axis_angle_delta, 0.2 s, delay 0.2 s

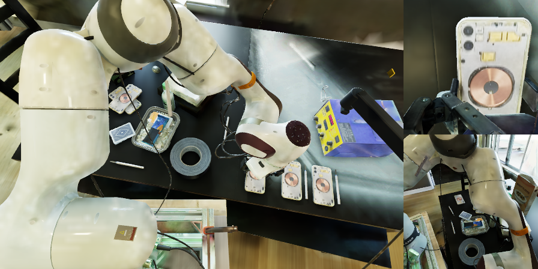R 220 -423 18, 1 4 -100, -18 -98 -4, 76. Camera -10 -188 809, 44 -3 -90, 0 -100 4

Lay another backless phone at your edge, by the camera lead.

position: 0.0 -2.1 -0.8; rotation: -0.97 0.23 0.04 2.2; gripper: 3.5
